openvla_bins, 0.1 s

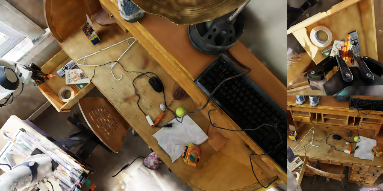R -601 -114 878, 14 5 99, -33 -94 10, 20. Camera 1091, 0 -8 -100

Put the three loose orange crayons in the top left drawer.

123 129 149 128 128 128 1
